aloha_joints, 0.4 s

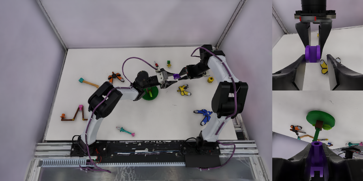R joints -3 108 91 -65 -25 74, 378 -220 150, 15 42 -89, -95 -21 -25, 20. L joints -45 126 74 62 34 10, 355 -177 179, 18 -98 13, -95 -20 -25, 38. Camera -150 17 968, 48 2 -88, -1 -100 -3
[-0.791, 2.204, 1.285, 1.074, 0.602, 0.177, 0.43, -0.051, 1.877, 1.582, -1.128, -0.433, 1.294, 0.23]

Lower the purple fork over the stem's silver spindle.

[-0.801, 2.234, 1.349, 1.041, 0.578, 0.186, 0.43, -0.051, 1.877, 1.582, -1.128, -0.430, 1.294, 0.00]
